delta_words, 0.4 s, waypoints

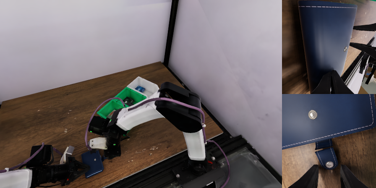R -141 690 286, -25 96 -11, -19 7 98, 27. L -228 679 222, 74 59 33, 52 -81 27, 0. Camera 707, 0 72 70, 100 0 0

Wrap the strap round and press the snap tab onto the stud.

R right 4 up 14 away 2 tipnear 2 cw 22 tipright 4 close 9 L right 0 tipaway 0
